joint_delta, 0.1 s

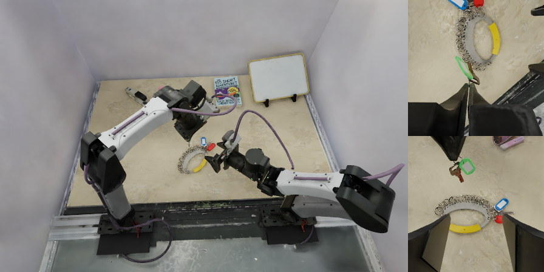R joints 53 66 15 43 5 1, 223 -33 152, 66 73 -15, 74 -67 0, 70. L joints -42 102 97 -68 4 11, 269 58 178, 17 -23 -96, -82 -58 0, 2. Camera -149 13 879, 52 -2 -86, -4 -100 -1

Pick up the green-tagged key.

R500500500500500500501 L500500500500500500498
